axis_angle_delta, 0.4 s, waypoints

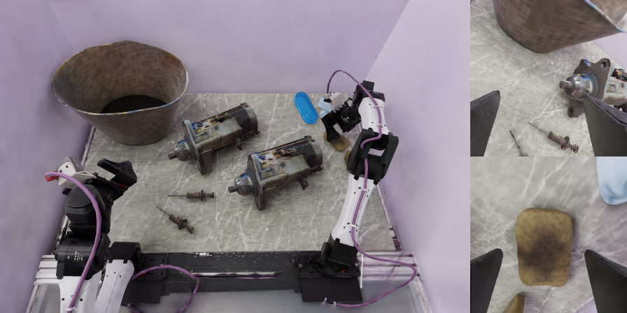R 503 -423 45, 31 26 -91, 63 -78 -1, 88. L 196 320 277, 95 22 -24, 32 -80 51, 88. Camera -165 20 960, 52 -3 -86, -1 -100 3

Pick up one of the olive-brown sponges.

right position: 1.0 0.4 -2.0; rotation: 0.20 0.05 -0.98 0.9
left position: 0.0 0.0 0.0
